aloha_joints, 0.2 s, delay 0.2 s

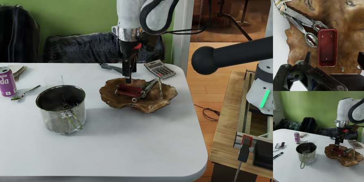R joints 4 15 12 -134 -8 150 9, 495 138 119, 0 -2 -100, -19 98 -2, 88. Camera 95 959 631, 35 -77 -53, -91 -42 0
[0.064, 0.255, 0.206, -2.344, -0.132, 2.611, 0.163, 1.00]

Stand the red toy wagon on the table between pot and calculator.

[0.069, 0.293, 0.193, -2.314, -0.180, 2.627, 0.164, 1.00]
